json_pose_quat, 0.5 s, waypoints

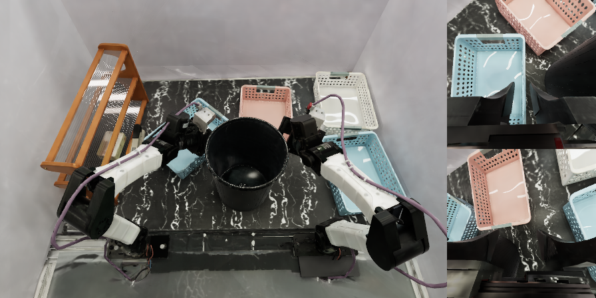R 317 -211 140, 76 -3 -65, -26 -93 -26, 90. L 337 86 124, 59 -56 -59, -69 -73 0, 34. Camera -180 4 940, 51 2 -86, -1 -100 -2
{"right": {"position": [0.317, -0.211, 0.140], "rotation": [0.065, -0.890, 0.176, -0.415], "gripper": 0.090}, "left": {"position": [0.337, 0.086, 0.124], "rotation": [0.168, 0.828, -0.330, 0.421], "gripper": 0.034}}

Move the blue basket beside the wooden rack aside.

{"left": {"position": [0.340, 0.076, 0.091], "rotation": [0.170, 0.827, -0.334, 0.418], "gripper": 0.044}}
